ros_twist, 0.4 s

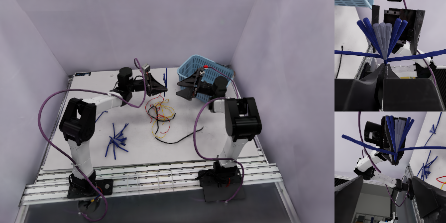R 368 -144 250, 38 92 9, 20 1 -98, 84. L 381 -73 238, 12 -99 -6, -11 -7 99, 3. Camera -186 -46 864, 57 -4 -82, -8 -100 -1

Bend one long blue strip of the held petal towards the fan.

right_twist: {linear: {x: 0.001, y: -0.001, z: -0.001}, angular: {x: -0.01, y: -0.01, z: -0.01}}
right_gripper: {position: 0.085}
left_twist: {linear: {x: 0.000, y: 0.000, z: 0.002}, angular: {x: -0.01, y: 0.00, z: 0.00}}
left_gripper: {position: 0.000}
